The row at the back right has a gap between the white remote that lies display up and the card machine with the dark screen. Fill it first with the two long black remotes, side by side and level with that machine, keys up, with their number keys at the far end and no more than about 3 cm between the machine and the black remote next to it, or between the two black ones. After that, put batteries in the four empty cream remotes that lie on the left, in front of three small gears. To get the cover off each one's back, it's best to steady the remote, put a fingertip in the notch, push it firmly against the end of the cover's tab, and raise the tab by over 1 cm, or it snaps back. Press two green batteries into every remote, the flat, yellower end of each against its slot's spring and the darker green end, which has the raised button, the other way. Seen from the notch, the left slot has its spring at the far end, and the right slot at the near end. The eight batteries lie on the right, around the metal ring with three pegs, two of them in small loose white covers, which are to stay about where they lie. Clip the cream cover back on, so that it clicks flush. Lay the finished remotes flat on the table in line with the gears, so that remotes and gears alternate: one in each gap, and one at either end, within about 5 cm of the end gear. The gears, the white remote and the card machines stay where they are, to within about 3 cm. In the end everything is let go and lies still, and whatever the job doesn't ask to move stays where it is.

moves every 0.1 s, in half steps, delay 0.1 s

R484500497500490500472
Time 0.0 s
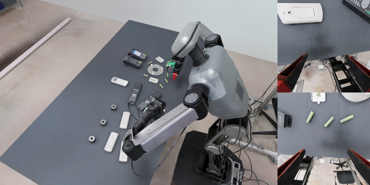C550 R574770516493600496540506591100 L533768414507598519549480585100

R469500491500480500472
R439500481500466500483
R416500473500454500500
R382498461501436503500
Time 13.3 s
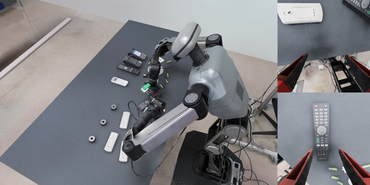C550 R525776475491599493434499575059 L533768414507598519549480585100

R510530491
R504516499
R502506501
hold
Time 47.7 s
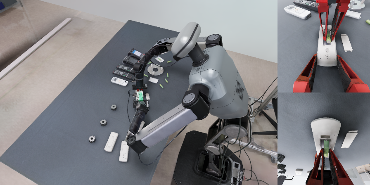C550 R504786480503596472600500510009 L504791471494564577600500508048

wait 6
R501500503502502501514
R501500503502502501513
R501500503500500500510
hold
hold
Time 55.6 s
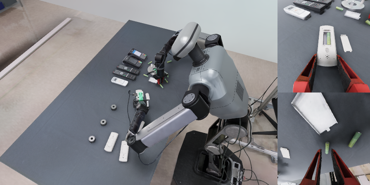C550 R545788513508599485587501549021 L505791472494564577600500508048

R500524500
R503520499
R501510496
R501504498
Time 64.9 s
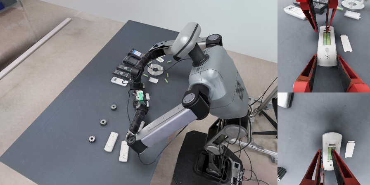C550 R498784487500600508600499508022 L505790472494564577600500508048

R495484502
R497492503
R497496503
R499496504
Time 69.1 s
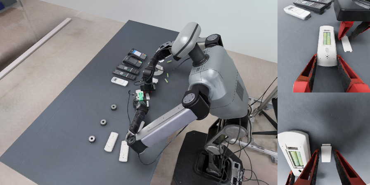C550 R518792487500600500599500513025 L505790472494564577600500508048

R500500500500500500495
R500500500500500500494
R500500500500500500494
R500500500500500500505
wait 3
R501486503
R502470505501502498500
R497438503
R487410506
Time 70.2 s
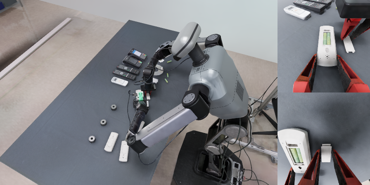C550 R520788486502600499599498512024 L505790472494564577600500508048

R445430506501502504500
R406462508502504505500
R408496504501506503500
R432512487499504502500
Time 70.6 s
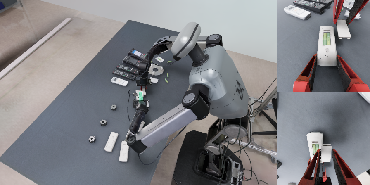C550 R506780489500600500600500509024 L505790472494564577600500508048

R469518487
R493520489
R503514492
R502508494
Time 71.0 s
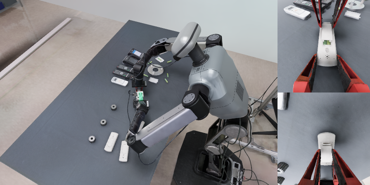C550 R503784488500600500600500507024 L505790472494564577600500508048

R501502496
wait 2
R502504494
R503510491
R505512491
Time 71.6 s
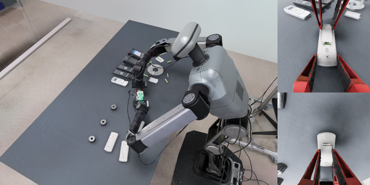C550 R503784487500600500600500508024 L505790472494564577600500508048

R505512493
R503510497
R503508499
R503508499
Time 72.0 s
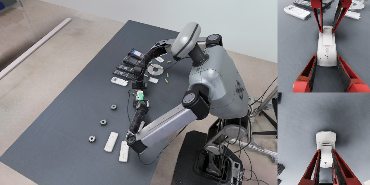C550 R503786486500600500600500508024 L505790472494564577600500508048

R504510499
R504508499
R504508499
R505506498
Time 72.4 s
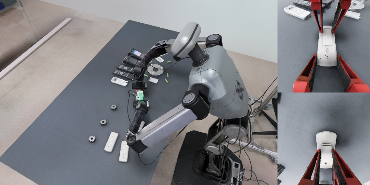C550 R503786487499600500600501508024 L505790472494564577600500508048

R505506498
R503502499
R503502499
R503502499
R503502499
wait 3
R503502499500500500514
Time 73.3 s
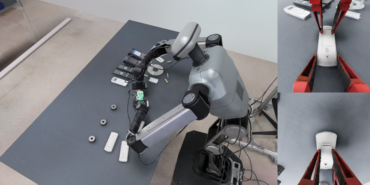C550 R503787487499600500600501508024 L505790472494564577600500508048

R503502499500500500510
R503502499501500498505
R504502501
hold
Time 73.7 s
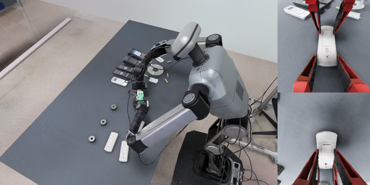C550 R503787486500600500600500508034 L505790472494564577600500508048

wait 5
R501490504
R499476510
R493470514
R485466518
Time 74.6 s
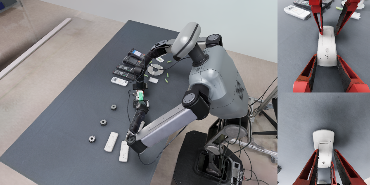C550 R505786485503600498600497509034 L505790472494564577600500508048

R480472521504500506500
R481478517502500505500
R483482511502500505500
R484484509502500507500
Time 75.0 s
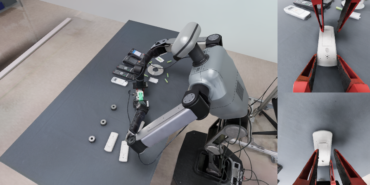C550 R505785486503600499600497508034 L505790472494564577600500508048

R482484509502500507500
R483484511502500505500
R485488507
R490492505
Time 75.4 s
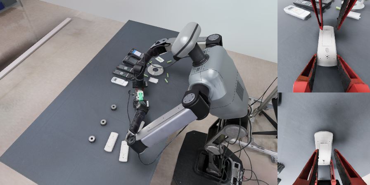C550 R504783487502600499600498508034 L505790472494564577600500508048

R496496501
hold
hold
hold
R499492510499500502511
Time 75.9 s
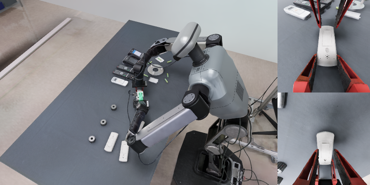C550 R503783488501600500600499508034 L505790472494564577600500508048

R495484520499500502511
R492472552496500501507
R493464576492500499500
R492468590492504499500 L498488499
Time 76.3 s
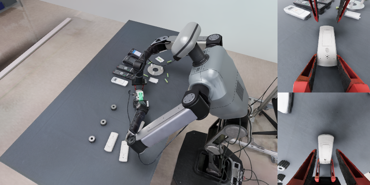C550 R502779494501600496599500511044 L505790472494564577600500508048

R494474589492506499500 L497476497
R497486563492504499500 L494450498500496500490
R500492542494504500500 L491428501
R502496520 L465424509505472504490
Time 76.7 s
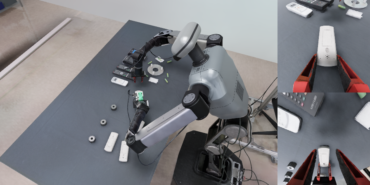C550 R501775507500600491600500509044 L504786470492567574599499512048

R502498507 L438438508505444504490
L422464505504428506490
L425476510507424505490
L433480517507428505490
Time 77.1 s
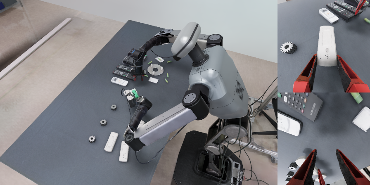C550 R502775508501600491600500508044 L487780466455566560580500560048

L435482518505432504490
L447492520505446504490
L454500524504456506490
L476516521503476503490
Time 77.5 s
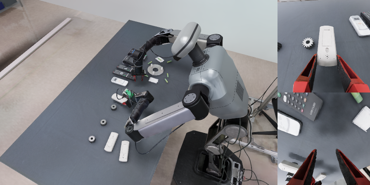C550 R502775508501600490600500508044 L475782464433566534546501589048

L492524523503494503490
L500530519
L502532513
L502522513
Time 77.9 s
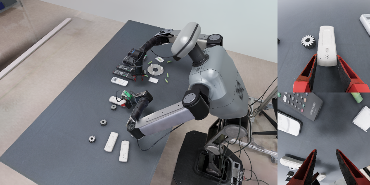C550 R502775508501600490600500508044 L474789465431566530542503591048

L500512517506502502490
L501504515
L504500512
L507500511
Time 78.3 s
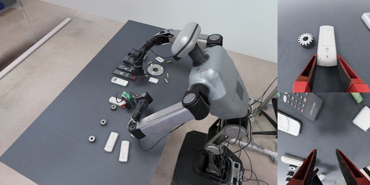C550 R502775508501600490600500508044 L473790466430564531542502591048

L507500511
L507500511
L507500511
L505500510
L504500506
L503500503
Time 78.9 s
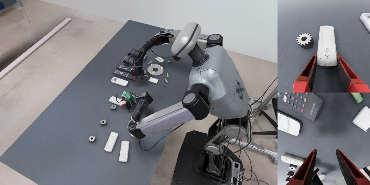C550 R502775508501600490600500508044 L473790467430564532543501591048

hold
hold
L501500503500500500518
L502500501500500500518
L500498500500500500516
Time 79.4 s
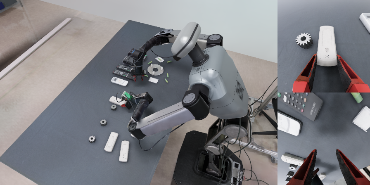C550 R502775508501600490600500508044 L474791467431564532543501590063

L496496499
L494496498
L494496498
L496496499
L496496499
L496498501
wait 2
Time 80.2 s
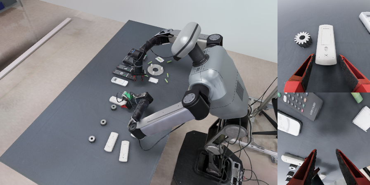C550 R502775508501600490600500508044 L474791467431564532543501590065

hold
L501490496
L502478494
L508462494
L510454489
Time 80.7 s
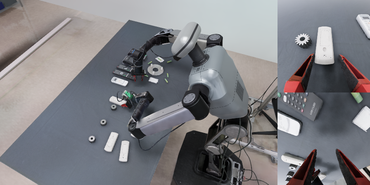C550 R502775508501600490600500508044 L475787467431564533543500590065

L519442471497516497500
L525436454496530494500
L519456409493554491500
L519482378489572490500
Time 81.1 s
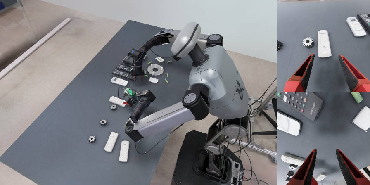C550 R502775508501600490600500508044 L483776463444568548565500576065

L511498345482574490500
L509500340480572491500
L508492348489572496500
L509492353494572500500
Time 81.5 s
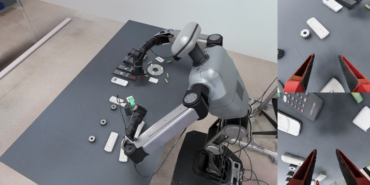C550 R502775508501600490600500508044 L490775438484576563597501524065

L508498357506566500500
L511496366518562496500
L512498379522556493500
L517500385522558491500
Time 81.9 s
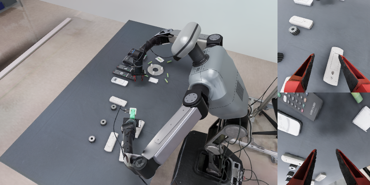C550 R502775508501600490600500508044 L495775416515572568598500478065

L511514413520544492500
L505528436516528491500
L500532470503506492500
L503528492
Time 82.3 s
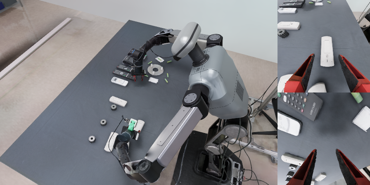C550 R502775508501600490600500508044 L495778404531565569591500459065

L506514506
L505508504
L502504501
L500504500
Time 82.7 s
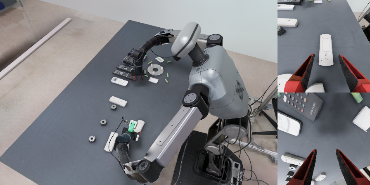C550 R502775508501600490600500508044 L496780404532565569591499458065

hold
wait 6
L503514499502498501500
L503528499502494501500
L504542499499494497500
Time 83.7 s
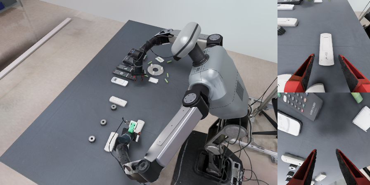C550 R502775508501600490600500508044 L496783404531565570591501459065

L504548501
L503540503
L503528503
L501514503
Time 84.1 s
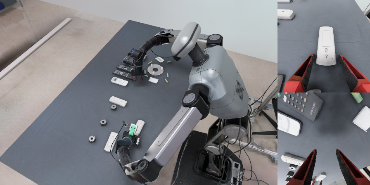C550 R502775508501600490600500508044 L497790404531565569591500459065

L499504502
hold
hold
L499498502502498501460
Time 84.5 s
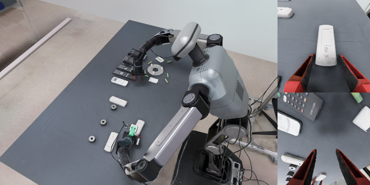C550 R502775508501600490600500508044 L497791404531565569591500459065

L497498501502498501460
L500500500501500498460
L500500500501500498460
L497500501500500500460
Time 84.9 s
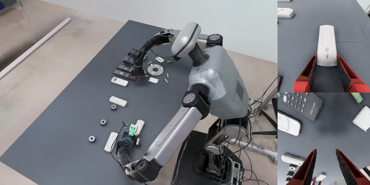C550 R502775508501600490600500508044 L496791404530564570592500461048

L500500500500500500460
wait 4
L500486500
L498470499
L499444508499498502490
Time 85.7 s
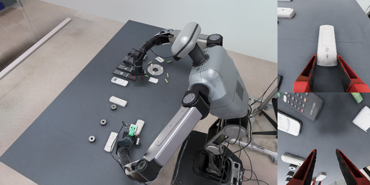C550 R502775508501600490600500508044 L497789405531564570592499460048

L495428513
L502446560502488505490
L508472604503478503490
L525488636504478501490
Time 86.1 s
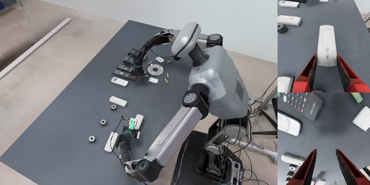C550 R502775508501600490600500508044 L496781414522566572596498472048

L534492647506482502490
L534492647507482505490
L534492647506482502490
L534492647506482502490
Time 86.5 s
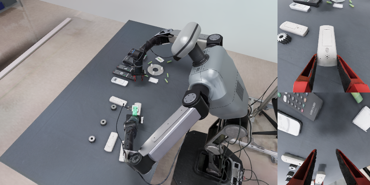C550 R502775508501600490600500508044 L498781440507566574600499492048

L535490650505484504490
L533492636505484504490
L531494625506486502490
L525514587504492499490
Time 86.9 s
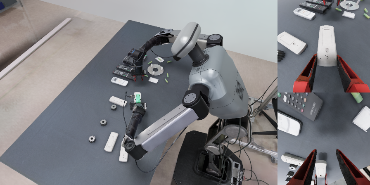C550 R502775508501600490600500508044 L502781464494566575600500507048

L519534555504496501490
L511546523
L504546506
L502534501
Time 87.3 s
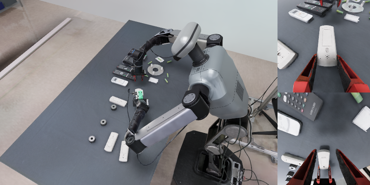C550 R502775508501600490600500508044 L504788470492565575599501510048

L503524503
L502510505
L501506503
L503504499
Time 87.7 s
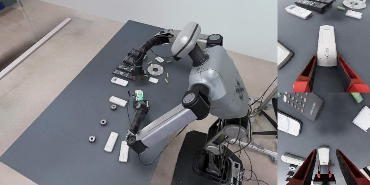C550 R502775508501600490600500508044 L504791471492564576600501509048

L501504498
L501504498
L501504498
L501504498
L501504498
hold
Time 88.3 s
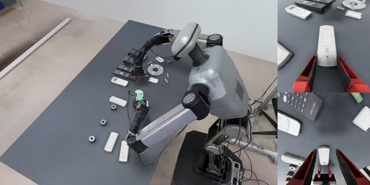C550 R502775508501600490600500508044 L504791471493564577600501509048

hold
R501500485503500499500
R501502473
R498500444504496499500
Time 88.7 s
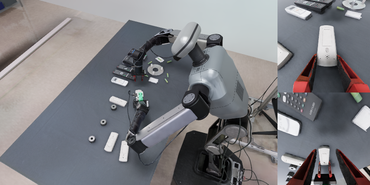C550 R502775506501600491600499507044 L504791471493564577600501509048

R497500425506496502500
R498510425504494501500
R501524437502494501500
R504530465
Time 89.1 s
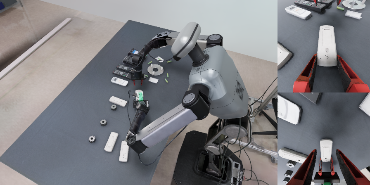C550 R500776494500600494600501509044 L504791471493564577600501509048

R503528484
R503516497
R501508498
hold
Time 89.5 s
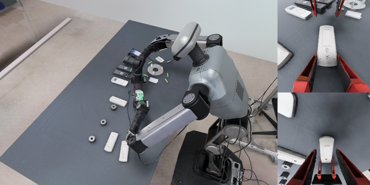C550 R501779493500600494600500509044 L504791471493564577600501509048

hold
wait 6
R490508503503498499500
R482514504504498499500
R473526499506500500500
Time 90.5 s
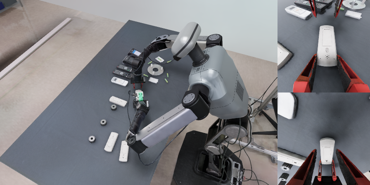C550 R499781494500600496600500509044 L504791471493564577600501509048

R468534493508500501500
R481536489
R493530483
R502520482
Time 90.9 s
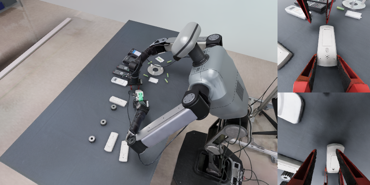C550 R495787494500600500600500509044 L504791471493564577600501509048

R503512484
R503504480
R502500477
R502498477
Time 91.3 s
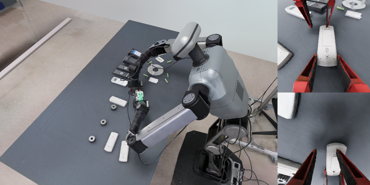C550 R495788492500600500600500509044 L504791471493564577600501509048

R502498477
R501500479
R500500481
R500500481
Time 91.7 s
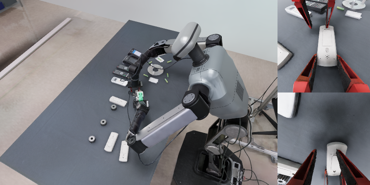C550 R495788492500600502600500508045 L504791471493564577600501509048

R500500481
R500498481
R502498482
R502500482
R501500484
R501500484
